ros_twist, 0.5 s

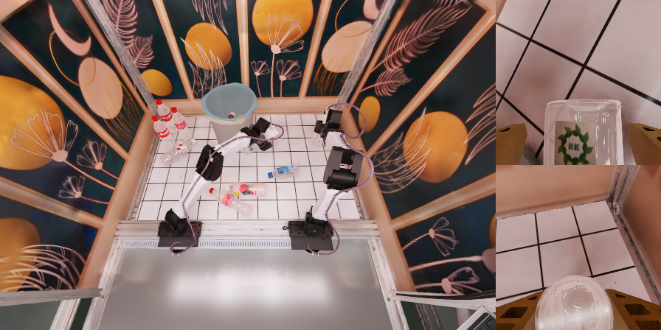R 503 -420 158, 77 -17 -61, -22 -98 0, 39. L 504 -111 54, 55 -32 -77, -80 -48 -37, 78. Camera -211 -42 954, 51 3 -86, 0 -100 -3

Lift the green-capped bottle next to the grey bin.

right_twist: {linear: {x: 0.003, y: 0.002, z: 0.027}, angular: {x: 0.02, y: -0.05, z: 0.00}}
right_gripper: {position: 0.034}
left_twist: {linear: {x: -0.003, y: -0.001, z: -0.022}, angular: {x: 0.03, y: 0.02, z: -0.01}}
left_gripper: {position: 0.066}
